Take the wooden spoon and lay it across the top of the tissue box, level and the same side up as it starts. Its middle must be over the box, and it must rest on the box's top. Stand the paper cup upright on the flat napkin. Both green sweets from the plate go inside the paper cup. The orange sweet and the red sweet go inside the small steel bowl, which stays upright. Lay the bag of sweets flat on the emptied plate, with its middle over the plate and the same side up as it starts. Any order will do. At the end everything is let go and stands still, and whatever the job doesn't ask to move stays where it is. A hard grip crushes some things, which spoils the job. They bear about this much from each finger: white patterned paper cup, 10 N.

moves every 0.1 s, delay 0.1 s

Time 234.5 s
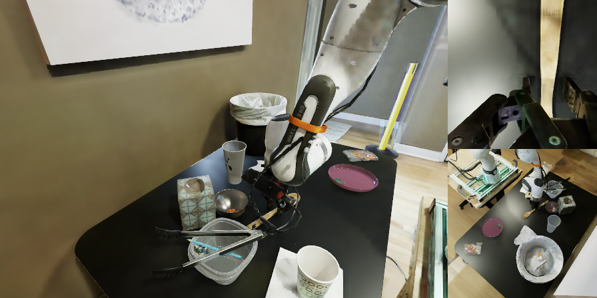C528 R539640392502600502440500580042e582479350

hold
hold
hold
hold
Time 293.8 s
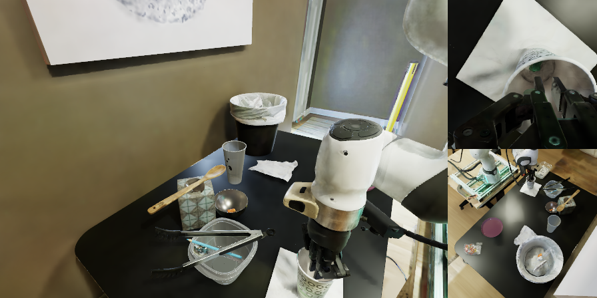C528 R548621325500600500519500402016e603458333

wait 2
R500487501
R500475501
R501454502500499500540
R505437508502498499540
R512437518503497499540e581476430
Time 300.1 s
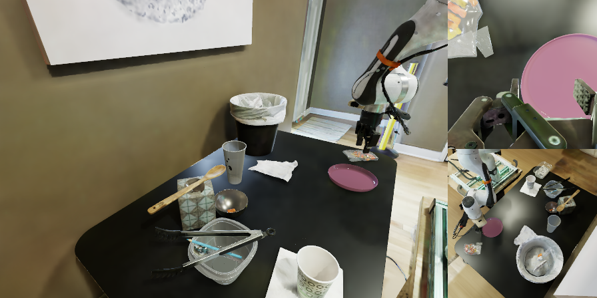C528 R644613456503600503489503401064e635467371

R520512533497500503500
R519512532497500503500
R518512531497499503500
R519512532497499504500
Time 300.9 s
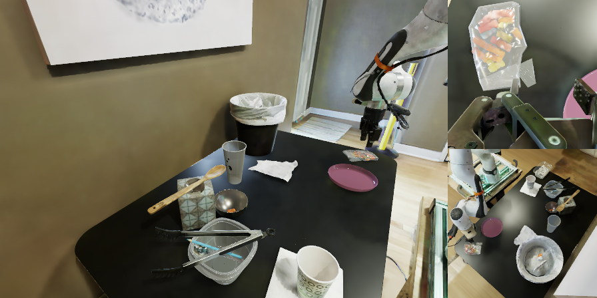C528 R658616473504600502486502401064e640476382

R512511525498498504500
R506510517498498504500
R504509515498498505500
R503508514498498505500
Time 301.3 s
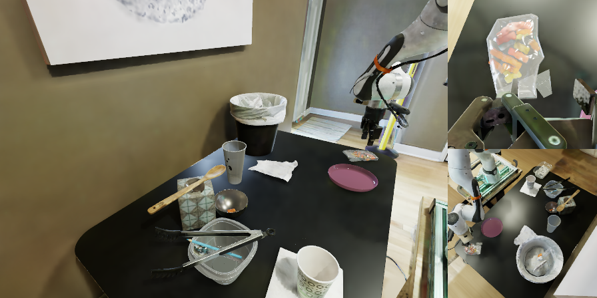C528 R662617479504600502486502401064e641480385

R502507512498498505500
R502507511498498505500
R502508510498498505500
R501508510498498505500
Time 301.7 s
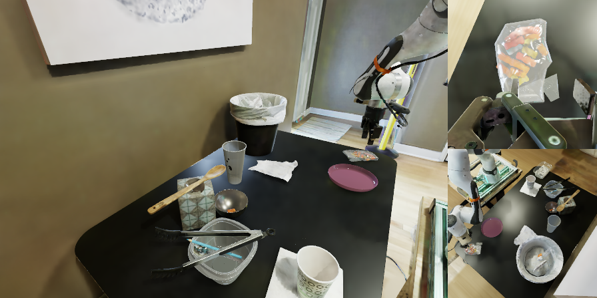C528 R665617481504600502486502401064e642482386

R501508510498498505500
R501508510498498505500
R500507509498498505500
R498507506498498505500
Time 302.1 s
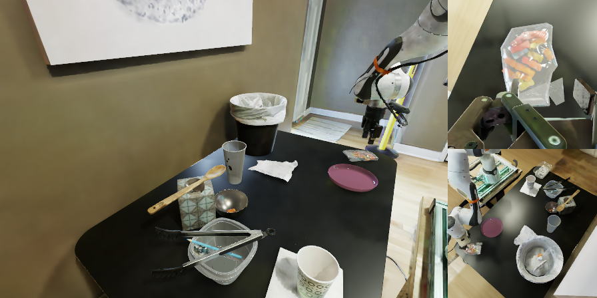C528 R666618483504600502486502401064e643484388

R496506504498498505500
R495506503498498505500
R495506502498498505500
R495506502498498505500
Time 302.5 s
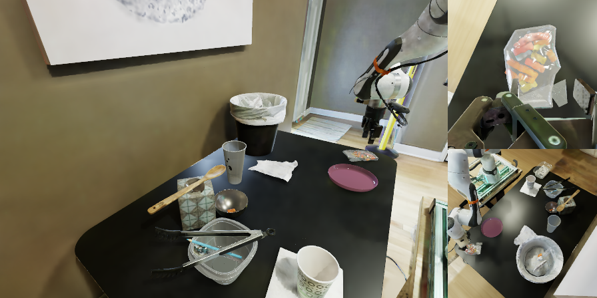C528 R667618484504600501486502401064e643485388

R496505502498498504500
R497504502499498503500
R498502502
R498501501
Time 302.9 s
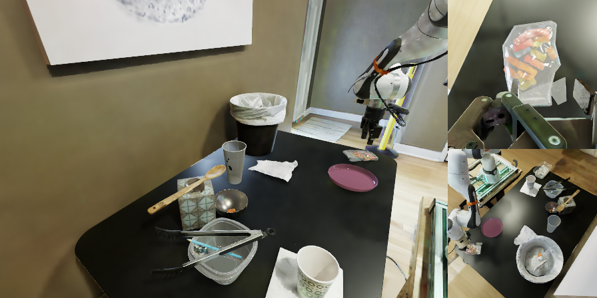C528 R666620485500600500488500401064e644486389

hold
hold
R499499499
R500499498
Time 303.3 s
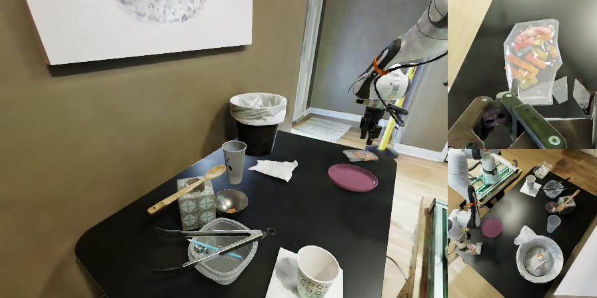C528 R665620485500600500488500401064e644487390

R500499498
R500499498
R500499498
R500499498
R500499498
R500499498
R500499498
R500499498
R500499498
R500499499
R500498499
R500498499
R501506501
R501515503
R502523504500499500500
R502530507500498500500
R502533509
R502534512502498500500
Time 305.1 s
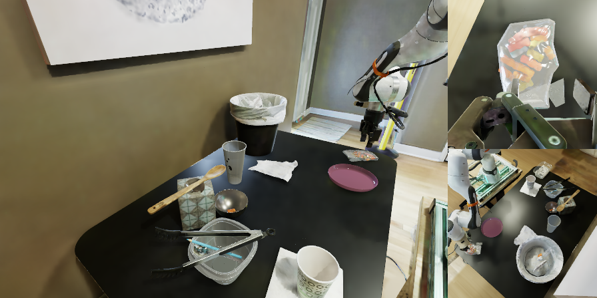C528 R665624483500600498489498401064e645489391

R502532514502498500500
R502529514502498500500
R502526514
R503525514
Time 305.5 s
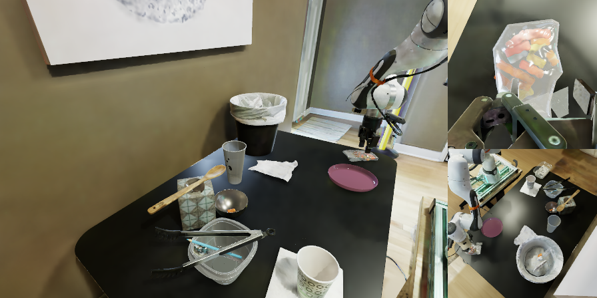C528 R665631483500600498489498401064e645493393

R502523513
R502522513
R502521513
R502520513
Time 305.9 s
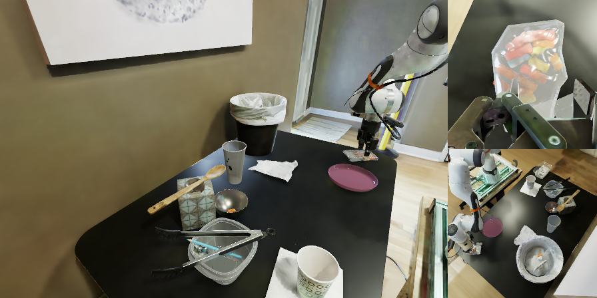C528 R665635483501600497490498401064e645496394

R502516513
R502513512
R502510512503499501500
R502509512503499501500
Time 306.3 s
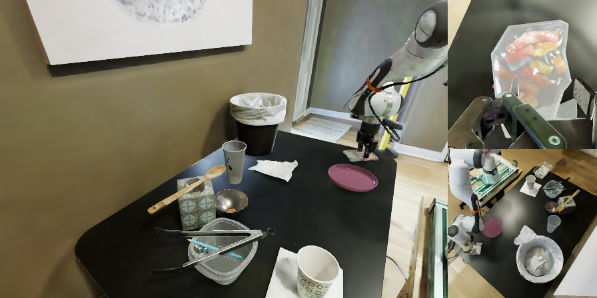C528 R665637483501600498490498401064e645497395

R502509511
R501509510
R501508509502499501460
R501507507501500501460
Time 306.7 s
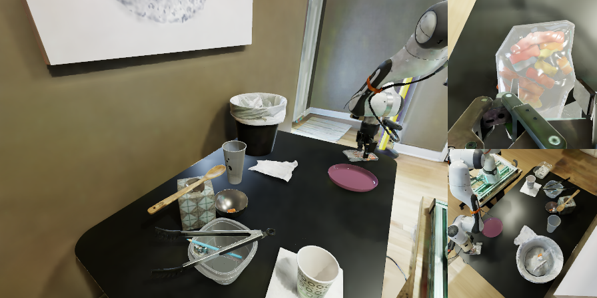C528 R666638485500600499490499400060e646498396

R501504505500500500460
R500502502500500500460
R499501499500500500460
R499500498499500500464
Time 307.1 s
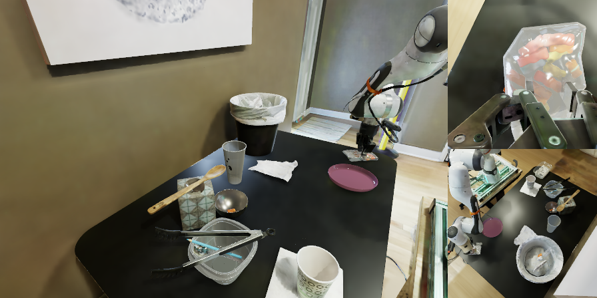C528 R666639487500600500490500400036e646500396

R499500498499500500464
R499500498499500500464
R499500498
R499500498
R499500498
R499500498
R499492498
R499484498
R499466498
R499449497
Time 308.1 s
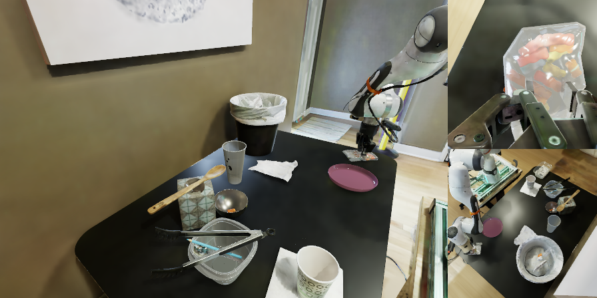C528 R666638487500600500490500400036e646499396

R499453497
R500462495
R501476492
R501487489
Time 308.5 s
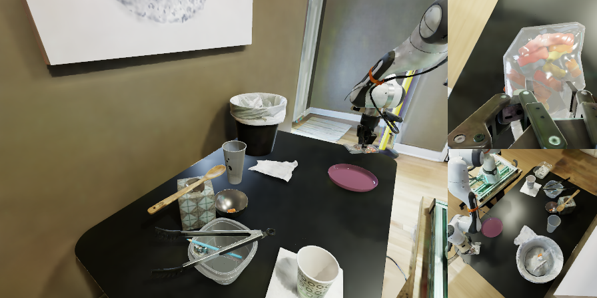C528 R665628489499600500491500400036e646495394

R502492489
R502492492
R502492496
R502493499
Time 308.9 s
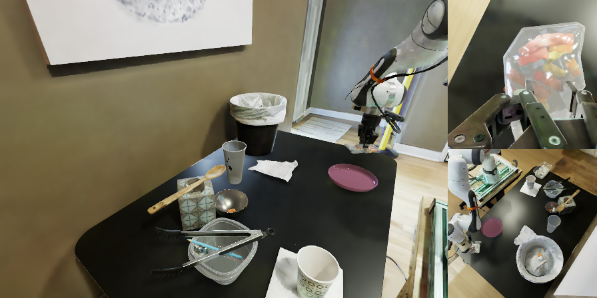C528 R665627486499600499490499400036e646493393

R502496501
R502499501
R502502502
R501503502
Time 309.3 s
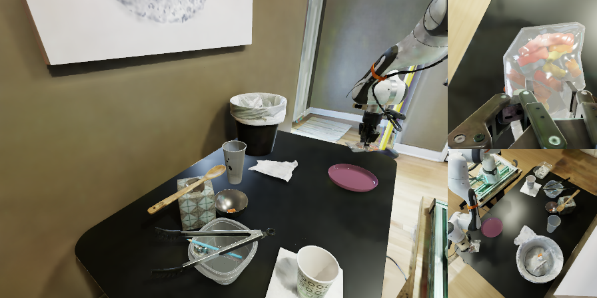C528 R666626486499600499491499400036e645491392

R501503502
R500502503
R500502503
R500502503
R500502503
R500503502
R500503502
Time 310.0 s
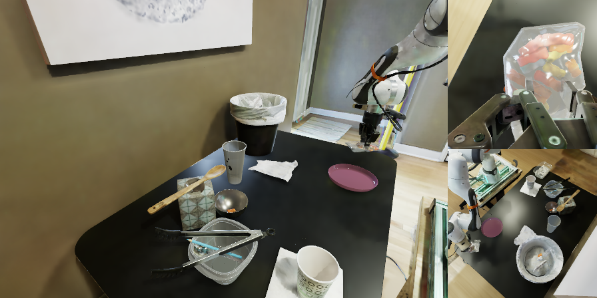C528 R666626486500600499491499400036e645491392

R500503502
R500502502
R500501502
R500500502
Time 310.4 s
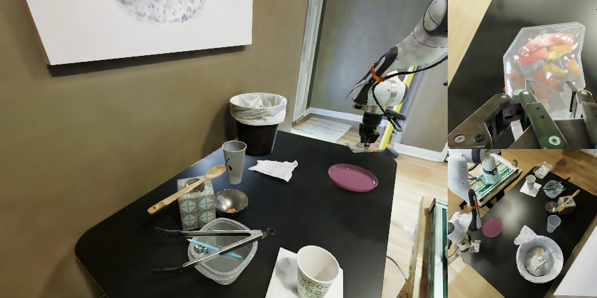C528 R666626486500600499490499400036e645491392

R500500502
R500500502
hold
hold
hold
